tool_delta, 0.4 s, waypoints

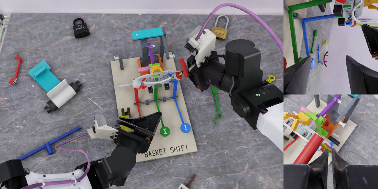R 111 649 378, -63 45 64, 69 -7 72, 5. L 25 727 259, 35 21 92, 17 -97 15, 60. Camera 868, -1 91 42, 100 1 0

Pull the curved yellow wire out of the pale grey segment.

R506499498498498500495 L500500500500500500500
